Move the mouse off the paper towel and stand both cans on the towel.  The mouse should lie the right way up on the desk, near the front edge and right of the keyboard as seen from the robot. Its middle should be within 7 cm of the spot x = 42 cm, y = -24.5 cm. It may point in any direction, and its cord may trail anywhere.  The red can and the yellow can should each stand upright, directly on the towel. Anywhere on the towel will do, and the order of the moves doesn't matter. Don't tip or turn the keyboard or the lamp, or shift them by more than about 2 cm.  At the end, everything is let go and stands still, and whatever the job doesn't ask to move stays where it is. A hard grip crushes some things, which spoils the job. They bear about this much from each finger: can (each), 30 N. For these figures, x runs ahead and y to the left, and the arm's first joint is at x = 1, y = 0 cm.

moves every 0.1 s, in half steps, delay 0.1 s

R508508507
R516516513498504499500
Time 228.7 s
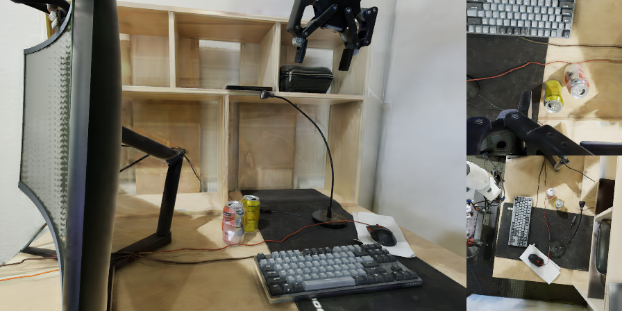C508 R538476354488597521402492479088e597417231

R533534527498506499500
R549548543496510498500
R552548547496510498500
R557554550496510498500
R558554552496508498500
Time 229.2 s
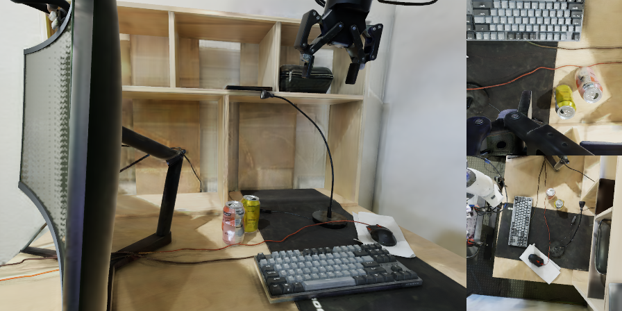C508 R543483358489598518402492485088e597417234

R558554552499508497500
R561556554497508496500
R563558555497508496500
R560556553497508496500
R561558554497508496500
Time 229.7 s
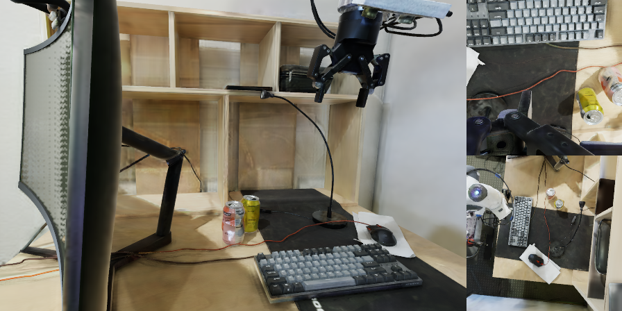C508 R554493366491598516401492492088e595415241

R563560555496508498500
R561556554496508498500
R563558555496508498500
R564558558497508496500
R560556556497508496500
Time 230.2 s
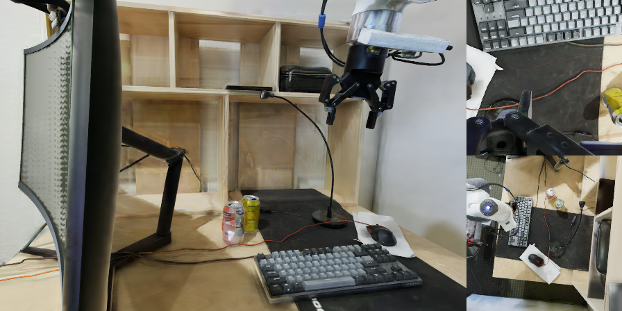C508 R564504374492599513400492499088e594414250

R561556559497508496500
R562554562497508496500
R559552562497508496500
R561552563496508495500
R563554564495508497500
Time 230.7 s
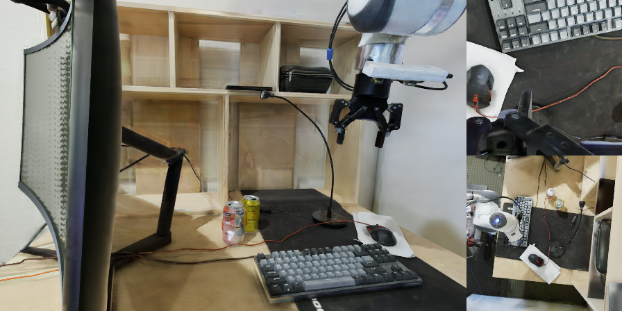C508 R575515382495599511400494507088e593414261

R561552563495508497500
R562554566496508498500
R564556567497508496500
R561554563497508496500
R563556564496508495500
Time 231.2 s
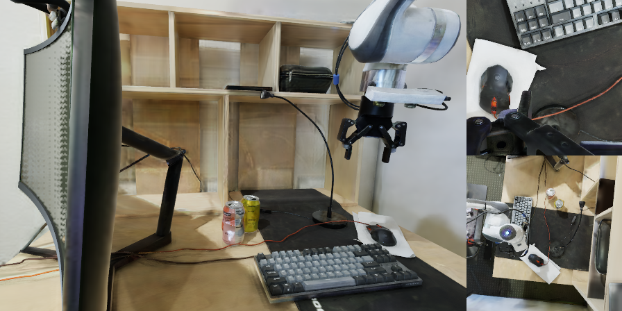C508 R585526390496600508401495514088e593415274

R565558565496508495500
R563554564496508495500
R564556567496508498500
R565558568496510498500
R562556566496508498500
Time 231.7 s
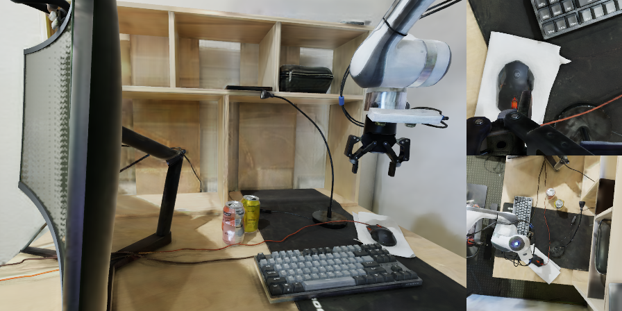C508 R596537398498600504402497521088e594419287

R562558566496508498500
R562560566496508498500
R558558564496508498500
R557564563496508498500
R555570562498508499500
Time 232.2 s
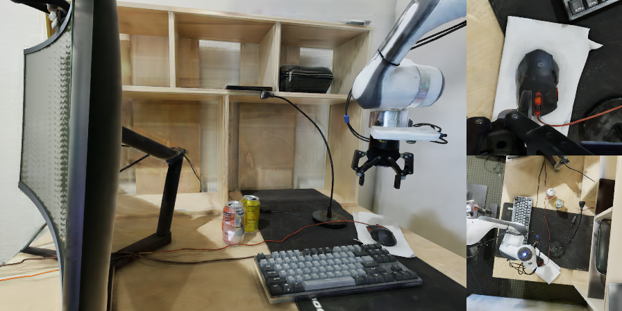C508 R607548406499600501404499527088e596426300

R550570559498508499500
R542566553
R532558545
R523548540
R517538535
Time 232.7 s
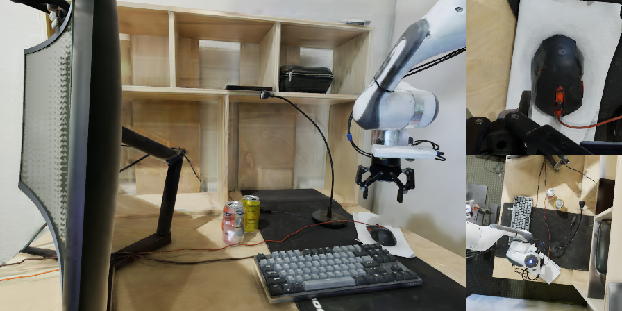C508 R614560413501600498405501531088e598434311

R515528531
R515522527
R511512522
R510510519
R510510519
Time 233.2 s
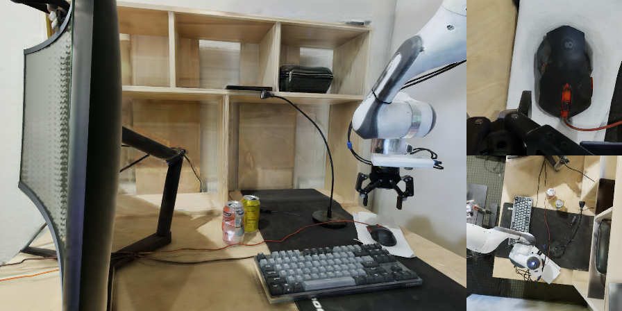C508 R617566415501600498405502532088e599438315

R510512519
R510516519
R508514518
R506510517
R505504516
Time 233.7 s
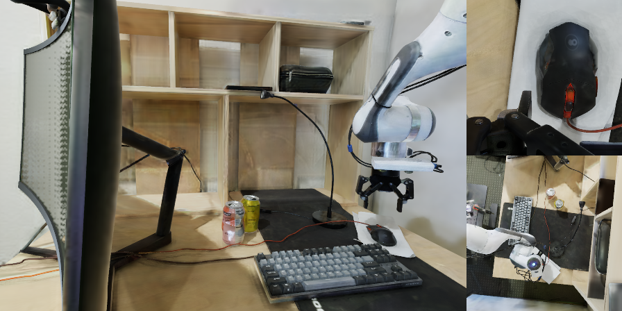C508 R618569416501600498405502532088e600440317

R503498515
R503496515
R503496511
R503500506
R503502504
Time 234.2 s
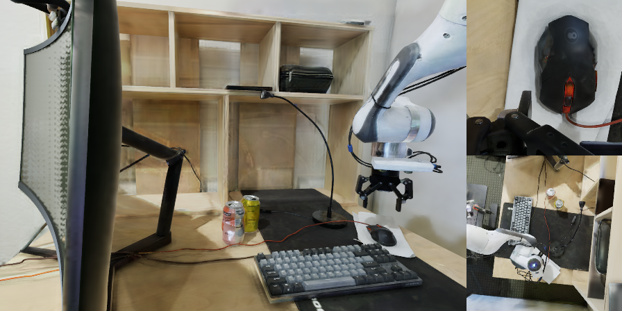C508 R618568418500600499405500531088e600441317

hold
hold
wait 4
R499508497500498500500
R499518497
R499544493500494500500
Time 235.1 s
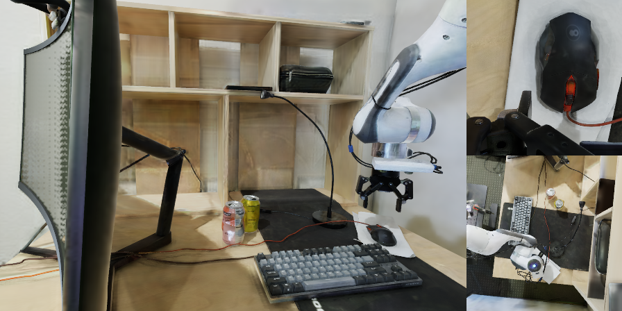C508 R618569418500600500405500531088e600442318

R500568491500492500500
R501578489500492500500
R501578489499492502500
R500568491
R500556496
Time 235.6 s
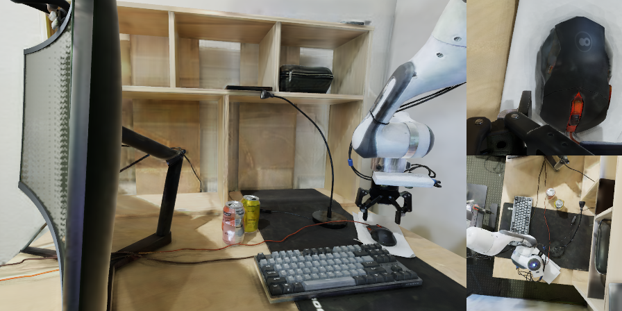C508 R619582417500600499404501526088e601447322

R498544499
R499534502
R498522504
R498510504
R498504504
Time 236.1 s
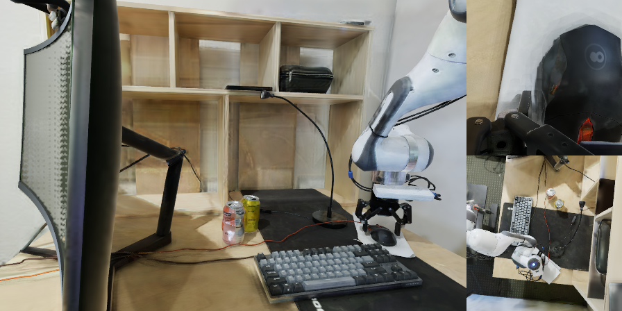C508 R619588416500600499403500526088e601450325

hold
R499498502502500501460
R500500500502500501460
R500500500500500500461
R499500497500500500471
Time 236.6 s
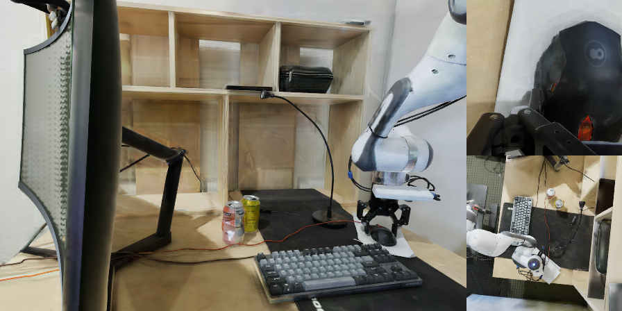C508 R619588417500600500403500526070e602451325

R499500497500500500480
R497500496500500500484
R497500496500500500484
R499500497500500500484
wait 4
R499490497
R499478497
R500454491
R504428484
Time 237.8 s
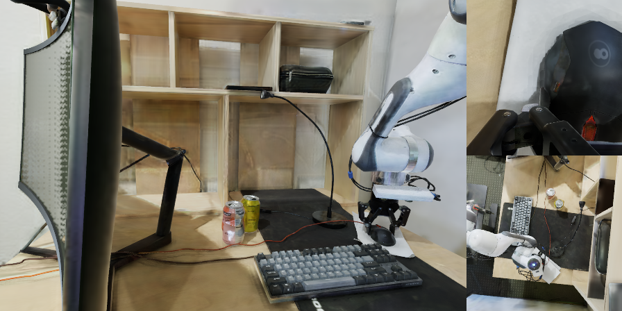C508 R619588417500600500403500526061e602450324

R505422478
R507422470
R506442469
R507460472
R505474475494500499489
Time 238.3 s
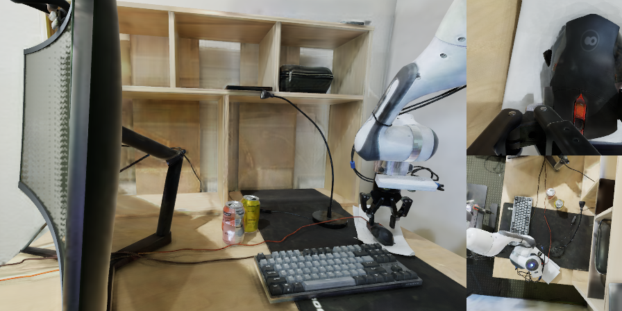C508 R619580417500600502403499526052e602445321

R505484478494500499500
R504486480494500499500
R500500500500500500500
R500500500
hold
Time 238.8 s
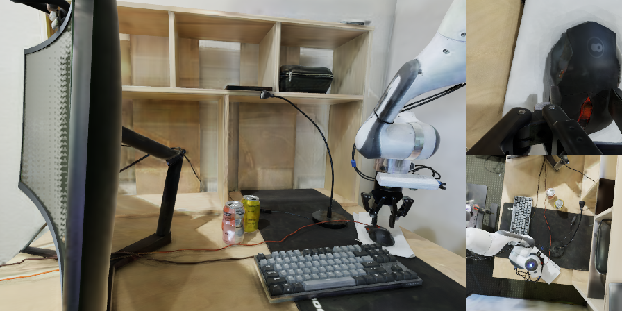C508 R619579415499600501403499526045e602444320

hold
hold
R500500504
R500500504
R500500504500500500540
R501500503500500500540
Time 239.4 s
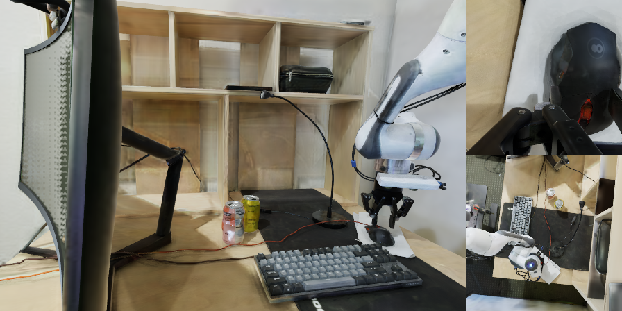C508 R619579415499600501403499526047e602444320

R501500503500500500540
R501500503500500500531
R501500503500500500521
R501500503500500500512
hold
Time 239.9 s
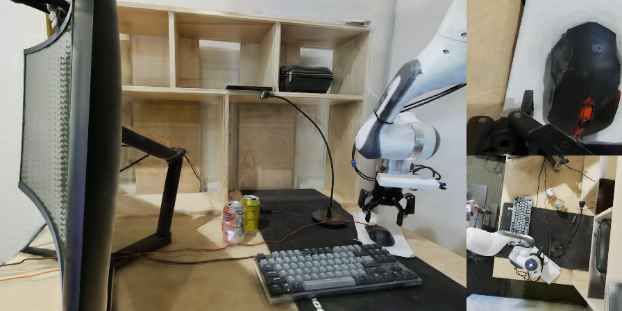C508 R619579415499600501403499526087e602444320

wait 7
R494510506498504499500
R489518512496508498500
R489536512496508498500
R489554512496508498500
R493560508496506498500
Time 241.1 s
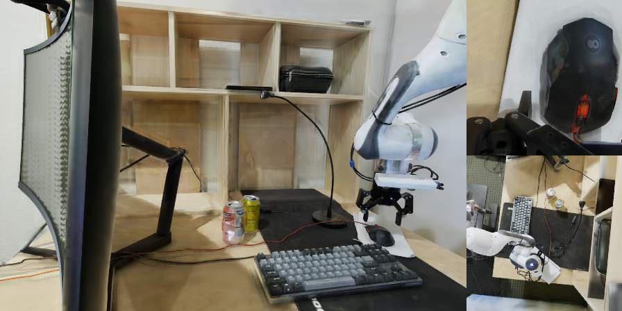C508 R618580416499600501404499527088e601445321

R498560508498506499500
R501544510498506499500
R501528510501506498500
R500516512
R501508510
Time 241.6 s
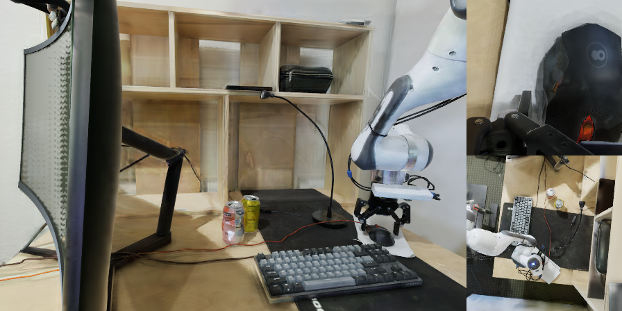C508 R617588416499600500404499527088e601450324

R501506507501506498460
R501508507501506498460
R500508504501504498461
R500508504499502497471
R499506502498502499480
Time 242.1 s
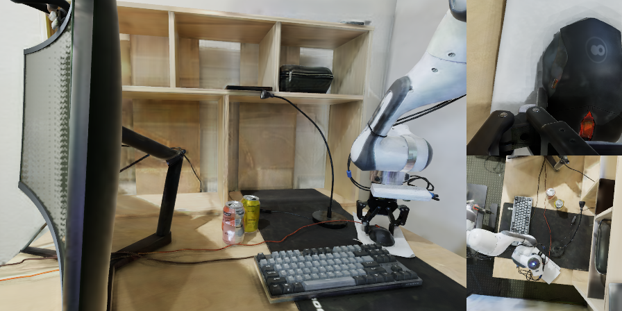C508 R618588417500600500404500529063e601450324

R499504502498500499485
R500504500500500500485
R500504500500500500485
R500504500
R500504500
R500504500
hold
R500494500
R500482500
R502458492
R505432487
R507424479
R508420473
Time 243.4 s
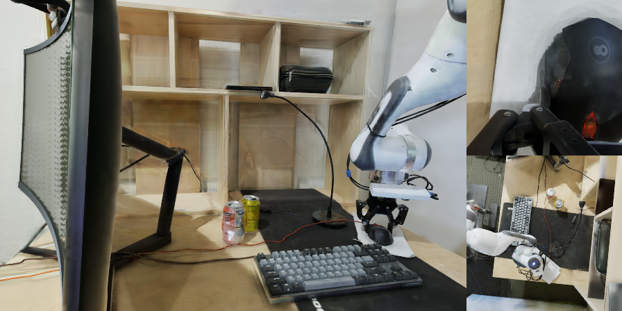C508 R618587418500600501405500530061e601450324

R504430468
R501446464
R500458463
R499464465
R500466468
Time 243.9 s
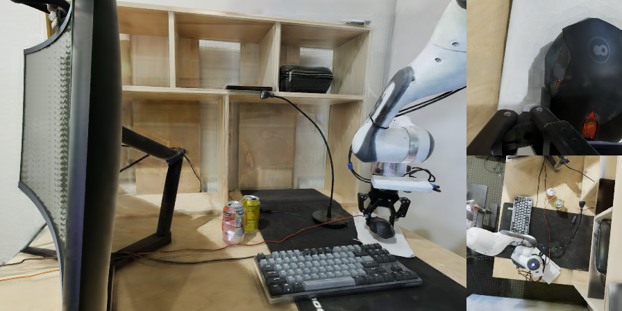C508 R619582418500600502405500530061e601447322

R500464470
R501464473
R501468482
R501476489
R502488496
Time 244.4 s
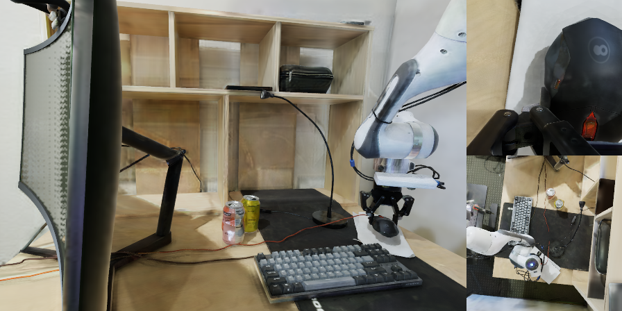C508 R619578415500600500405500530061e601444320

hold
R502506505
R502508505
R502508508
R502508508
R502508508
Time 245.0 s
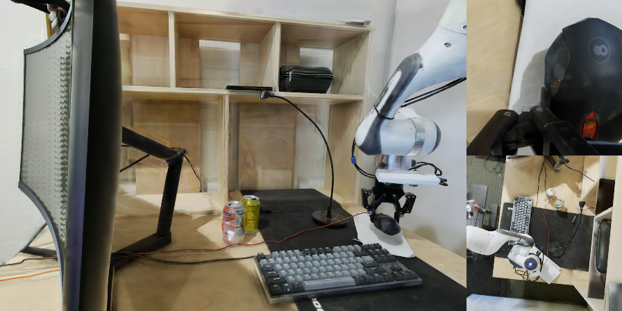C508 R618576413500600500405500530061e601442318

R502508508
R502506508
R501506510
R501504510
R500502509
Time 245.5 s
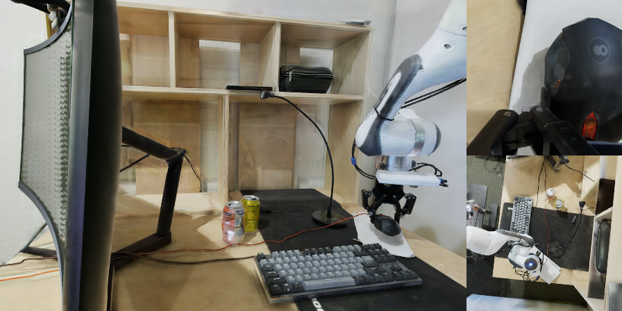C508 R619577413500600500404500529061e601442319

R499500506
R500500504
hold
hold
hold
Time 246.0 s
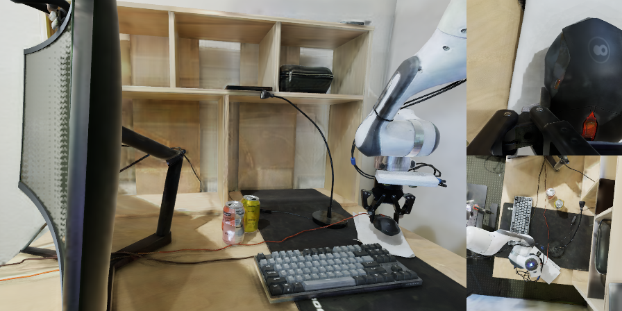C508 R619577414500600500404500529061e601443319

hold
R503500490500496500490
R507500479500494500490
R518500451500486500490
R527498426500480500490
R524494424500482500490
R524484411500480500490
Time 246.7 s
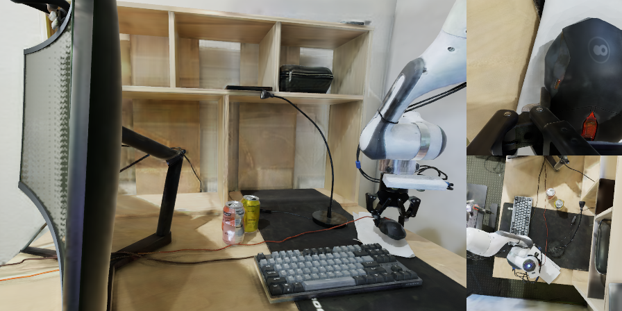C508 R622579411500600500403500523061e602442318

R525478402500476500490
R520474401500476500490
R524474394500474500490
R526476391500472500490
R523476396500474500490
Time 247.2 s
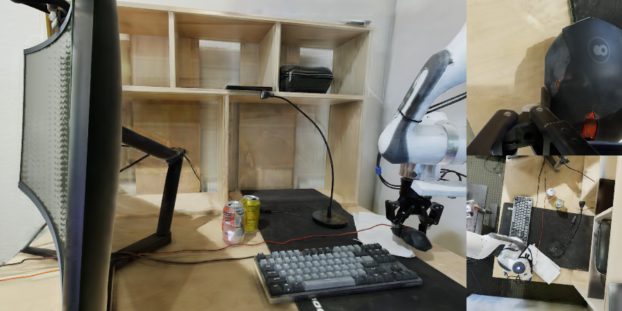C508 R629580396500600500400500507061e606436312

R523478392500474500490
R524478390502474501490
R522478398502476501490
R519494403503478499490
R516504413503480499490
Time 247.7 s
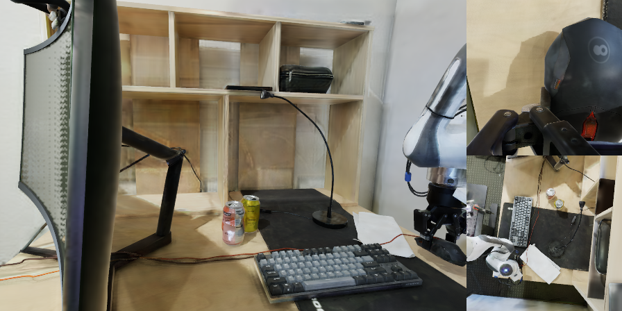C508 R635579382500600499400500493061e609431306

R510514423501484498490
R506512439500488500490
R501514457500492500490
R497514473
R496516482
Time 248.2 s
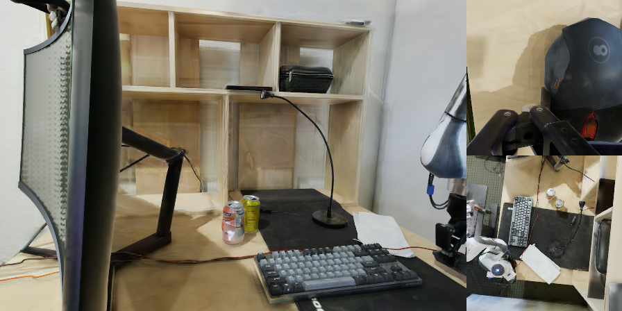C508 R638583372500600499401500485061e611430303

R496520486
R497522489
R497522489
R499522490
R498522492
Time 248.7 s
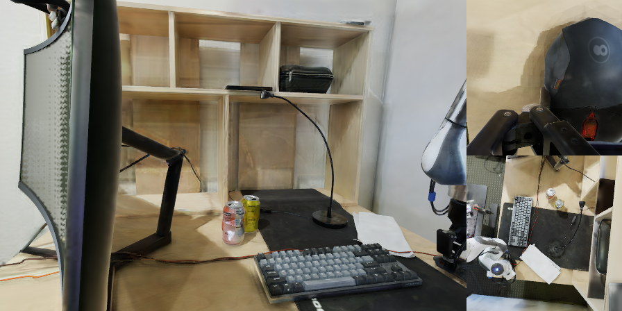C508 R638587371500600500401500484061e612431305

R499516493
R498510495
R500504496
R500502496
R500502496
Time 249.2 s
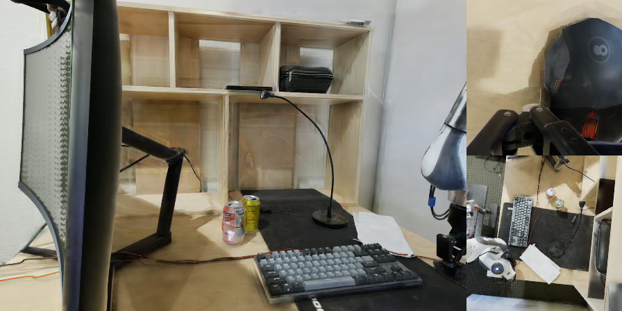C508 R638589370500600500401500484061e612433306

R500502496
R500502496
R498502495
R498502495
R498502495
R498502495
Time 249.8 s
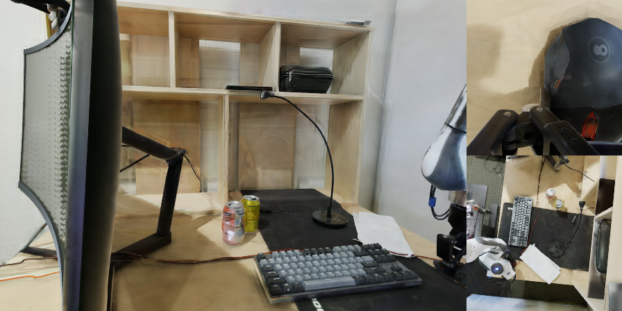C508 R638589371500600500401500484061e612433306

R498502495
R498500495
R498500495
R498500495500500500528
R498500495500500500528
R498500495500500500527
R499498502500500500517
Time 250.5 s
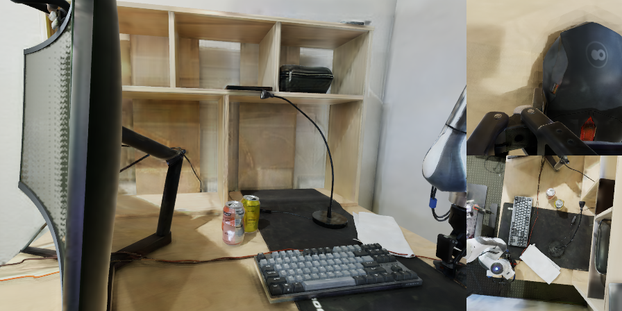C508 R638589369500600500401500484076e612433306

R501496507501500498508
R502494508
R501494507
R502496505
R500496504
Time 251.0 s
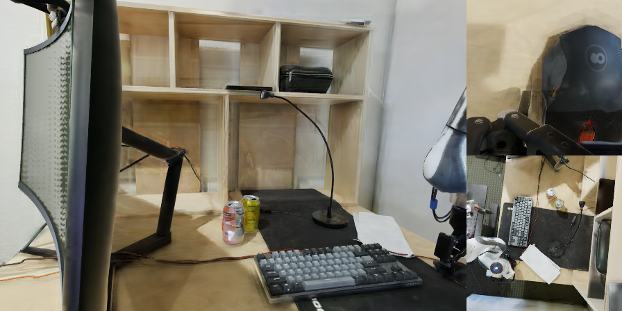C508 R638590369500600500401500484088e612433306

R500496504
R501496503
hold
R500486500
R499474497
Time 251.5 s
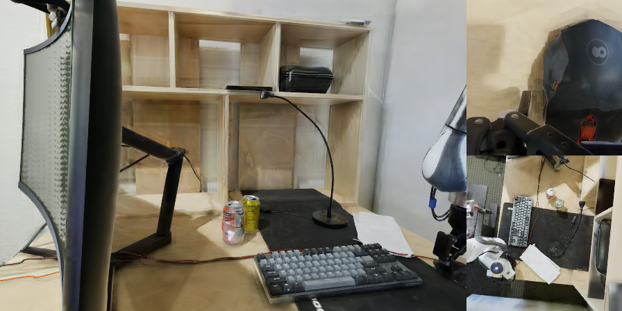C508 R638589370500600501401500483088e612432306

R497438496
R494406494
R467388502499502502500
R440382510
R414408514501500503500
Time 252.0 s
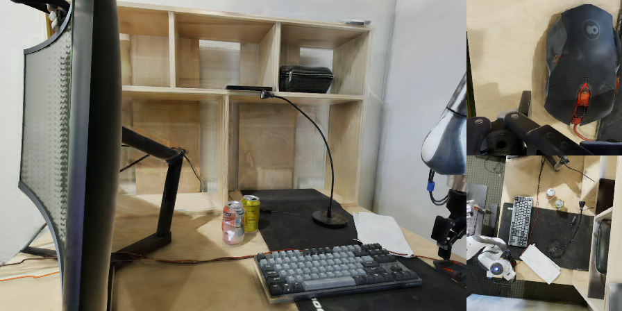C508 R637578374501600502401501484088e609428300

R402438517503498504500
R405466514
R408480513501500503500
R412484515501500503500
R417484518503500504500
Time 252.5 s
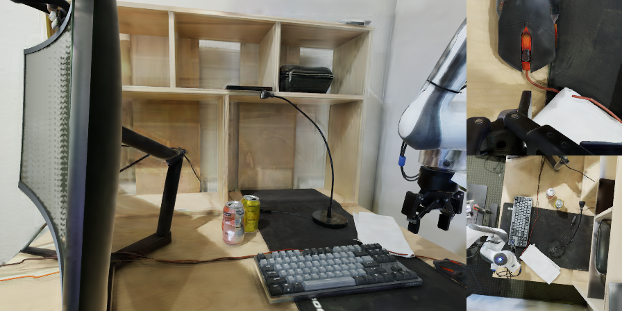C508 R621567380500600505402501482088e602423293

R417480523
R417478527504500502500
R419478531504500502500
R417478534504500502500
R417478534504500502500
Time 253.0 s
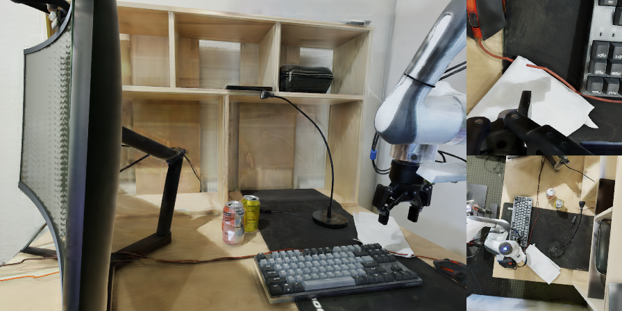C508 R605564385499600508402500481088e598422293

R420478533504500502500
R420480533504500502500
R417480534
R422482534504500502500
R419484535
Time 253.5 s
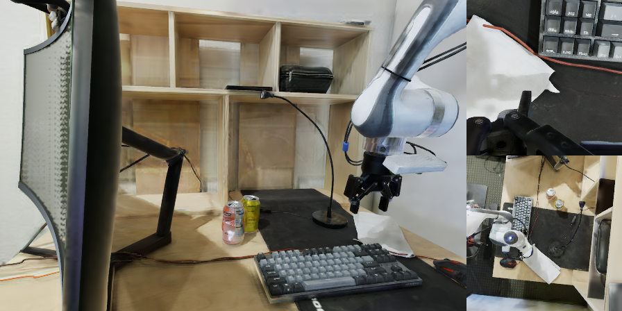C508 R588559393498599513402501480088e594422293

R418486537501500503500
R421490536501500503500
R417494539
R416498540499500502500
R419502540500500500500
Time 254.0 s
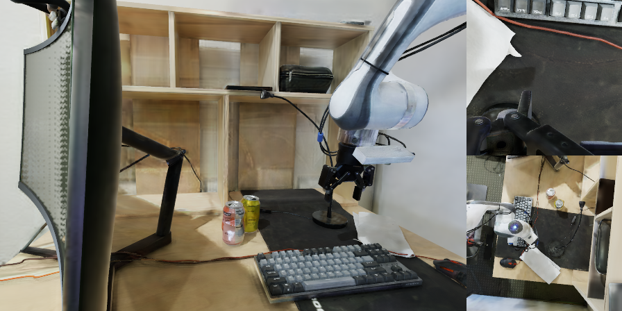C508 R574554399497599517402500479088e591422294

R417504543502500501500
R415506542
R417508543499500502500
R416510545499500502500
R415510547499498502500
